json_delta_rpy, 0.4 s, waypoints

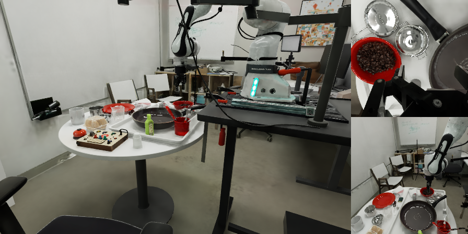R 474 -215 184, -1 2 -100, 5 100 2, 89. Camera -16 935 430, 39 -86 -33, -91 -42 0

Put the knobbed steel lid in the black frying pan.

{"arm": {"position": {"x": -15.2, "y": -52.7, "z": -61.8}, "rotation": {"roll": -1.1, "pitch": -0.6, "yaw": 1.0}}}
